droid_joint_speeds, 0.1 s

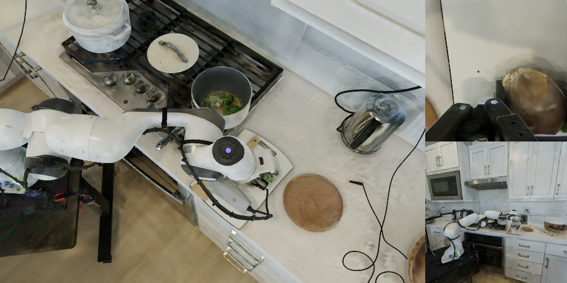R joints -21 63 12 -38 -1 116 -62, 839 -209 10, 29 8 -95, -67 73 -14, 45. Camera 664 -519 955, 6 44 -90, 99 -13 0

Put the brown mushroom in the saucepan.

[0.00, -0.02, 0.00, -0.04, 0.00, 0.01, 0.00, 0.50]
